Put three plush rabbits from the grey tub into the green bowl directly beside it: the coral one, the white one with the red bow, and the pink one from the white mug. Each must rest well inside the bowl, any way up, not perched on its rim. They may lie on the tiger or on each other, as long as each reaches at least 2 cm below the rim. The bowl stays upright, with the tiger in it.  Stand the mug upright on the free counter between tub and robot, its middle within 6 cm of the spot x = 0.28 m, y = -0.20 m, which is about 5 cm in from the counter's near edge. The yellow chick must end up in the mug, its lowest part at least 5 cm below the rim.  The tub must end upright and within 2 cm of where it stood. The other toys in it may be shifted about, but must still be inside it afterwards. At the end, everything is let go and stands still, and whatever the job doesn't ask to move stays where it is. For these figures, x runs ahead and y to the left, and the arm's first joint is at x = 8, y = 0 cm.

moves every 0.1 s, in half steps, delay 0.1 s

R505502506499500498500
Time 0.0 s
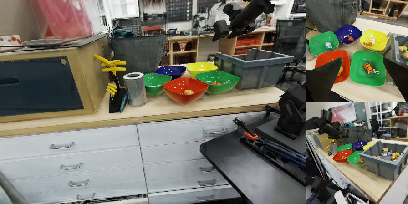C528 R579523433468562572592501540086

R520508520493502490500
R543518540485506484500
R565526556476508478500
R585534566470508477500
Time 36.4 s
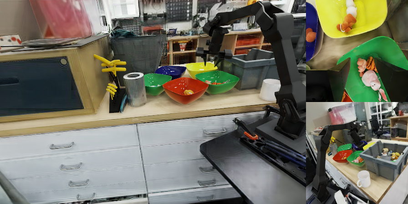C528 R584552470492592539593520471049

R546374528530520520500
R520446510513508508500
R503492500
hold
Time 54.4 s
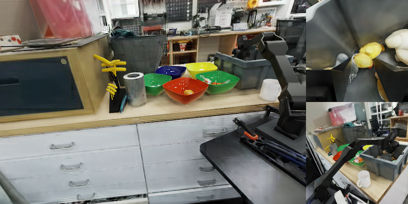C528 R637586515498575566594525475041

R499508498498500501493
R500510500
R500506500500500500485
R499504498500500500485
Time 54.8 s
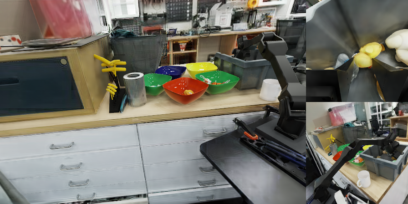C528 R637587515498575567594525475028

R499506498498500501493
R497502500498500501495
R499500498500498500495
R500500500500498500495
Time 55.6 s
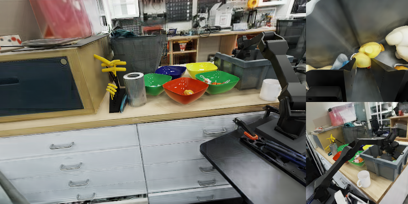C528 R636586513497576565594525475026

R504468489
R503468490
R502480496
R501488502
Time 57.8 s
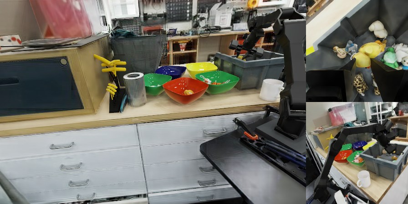C528 R636557486493584554584534457026

R477418337477522522500
R473428335477522522500
R468438341478522521500
R470452354482520519500
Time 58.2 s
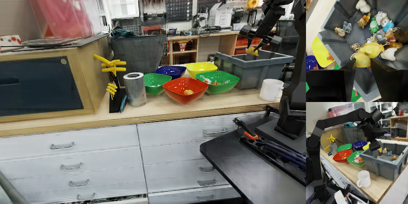C528 R631540454487590542570538440026

R472466376484518515500
R477478407487514512500
R485488444492508506500
R494494475
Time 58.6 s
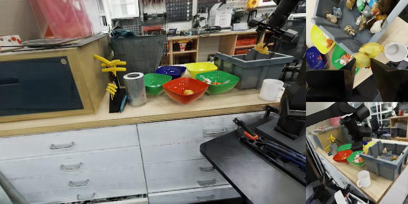C528 R626534435484592535560537430026

R499498496
hold
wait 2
R504504499500504503500
R517522492498512507500
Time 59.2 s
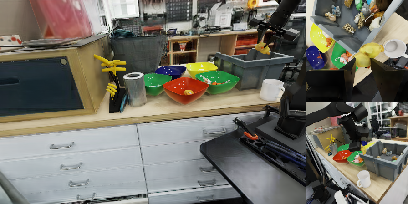C528 R626534434484592535560537429026

R531542484498524514500
R539558476497536520500
R544570469497542522500
R544576462495546524500
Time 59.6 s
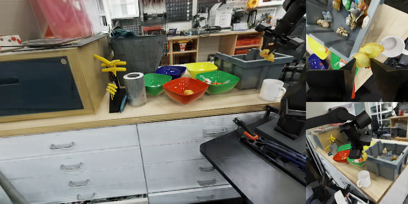C528 R634544430481591537538541417026

R537576457498544524500
R529568458498540521500
R520556463499532518500
R510534477498520511500
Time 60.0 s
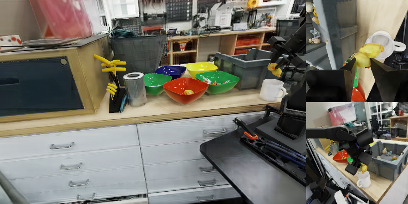C528 R640558421479589541508543410026

R504514489501508504500
hold
hold
hold
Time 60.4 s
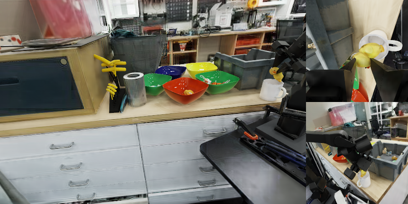C528 R640559420479589542504543410026

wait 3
R500508503
R500518503501502502500
R501524502
R500526500
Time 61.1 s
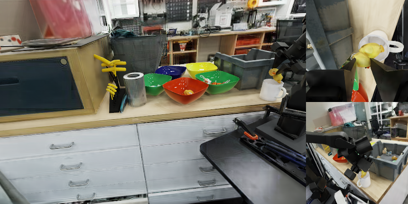C528 R640562420479588542503544410025

R500524500
R500520500
R500518500
R500516500
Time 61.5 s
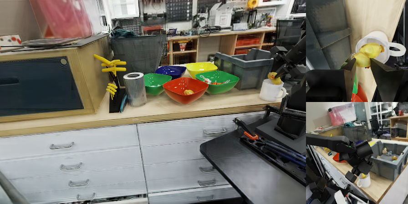C528 R640566420479588542503544410025

R500516500
R500516500
R500514500
R500512500
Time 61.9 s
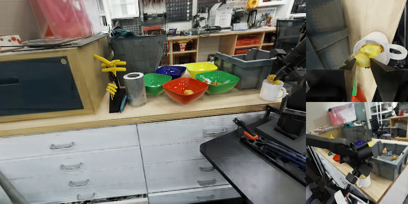C528 R640569420479588542503544410025

R500508500
R500510500
R500510500
R500510500
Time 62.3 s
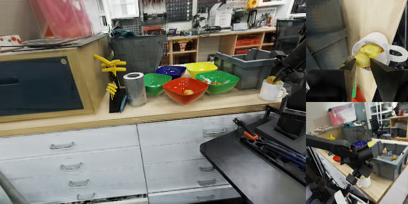C528 R640571420479588542503544410025

R503510500
R501510502
R500512500
R499510498
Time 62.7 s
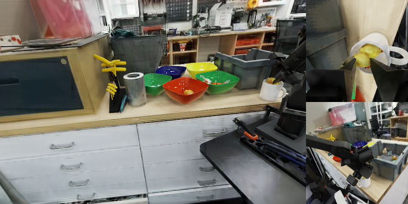C528 R640573420479588542503544410025

R499510498
R500510500
R500508500
R500504500
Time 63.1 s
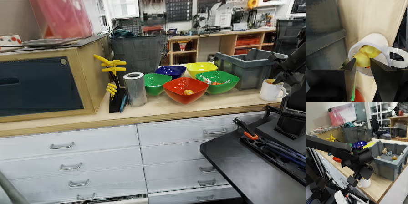C528 R640574420479588542503544410025

hold
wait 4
R500500500500500500514
R500500500498500501513
R500496500499500498510
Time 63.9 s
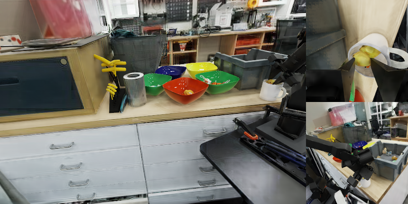C528 R640574420479588542503544410041

R499494498
R499486498
R500476500
R500468500
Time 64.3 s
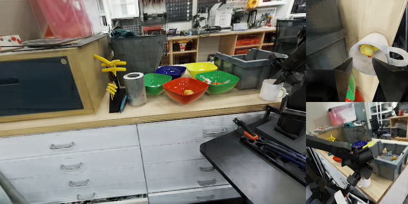C528 R640572420479588542503543410040

R499474498
R499476498500500500540
R499474498500500500540
R500468500500500500532
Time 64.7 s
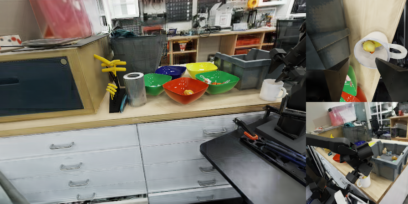C528 R640566420479588542503543410075

R500470500500500500511
R499472498
R499472498
R500468500
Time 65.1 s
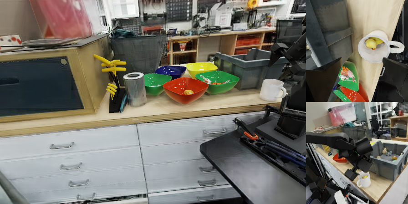C528 R640561420479588542503543410083

R500470500
R500482500
R499496498
hold
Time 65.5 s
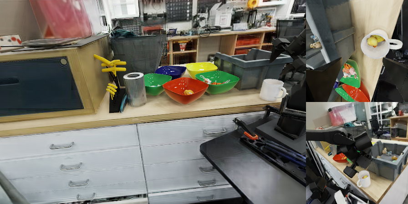C528 R640557420479588542503543410083

hold
hold
hold
hold
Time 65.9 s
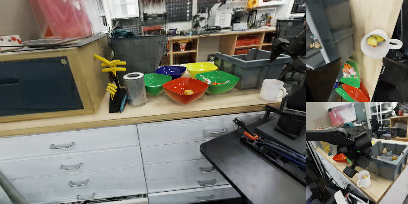C528 R640557420479588542503543410083

hold
hold
hold
hold
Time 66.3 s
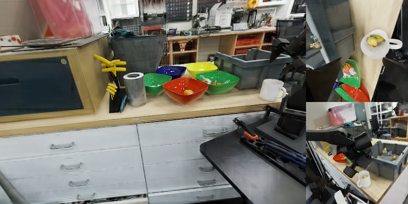C528 R640557420479588542503543410083

hold
hold
hold
hold
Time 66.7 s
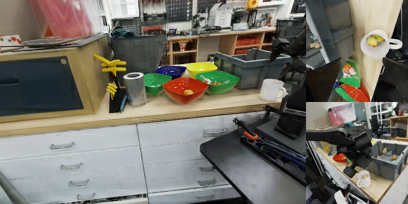C528 R640557420479588542503543410083

done
